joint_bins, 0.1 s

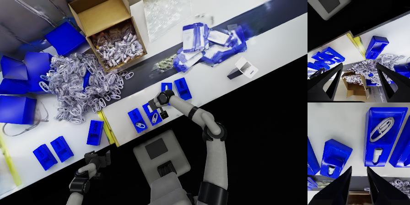R joints -60 35 -71 -70 -61 -53 -40, 462 -173 81, 5 1 -100, -4 100 0, 38. L joints -79 77 -97 -116 -97 -33 -6, 335 254 175, 34 -16 -93, 42 91 0, 89. Camera 380 -109 1079, 10 -5 -99, -44 -90 0

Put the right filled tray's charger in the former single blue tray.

129 130 131 134 133 131 126 113 128 128 128 128 128 128 128 255
